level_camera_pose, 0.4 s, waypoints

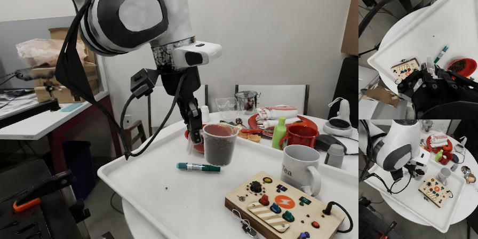R 22 230 436, 16 99 2, -20 2 98, 27. Camera 403, -3 39 92, 100 7 0
R506558359516599502480502598027

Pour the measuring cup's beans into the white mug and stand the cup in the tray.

R519551359507600501443503582000
